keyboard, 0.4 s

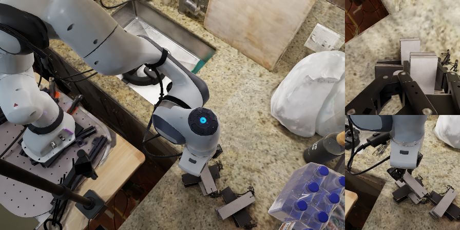R 94 920 235, 7 100 -3, 95 -6 32, 35. Camera 1157, 0 91 41, 100 0 0

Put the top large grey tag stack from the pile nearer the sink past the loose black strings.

> f1 x34
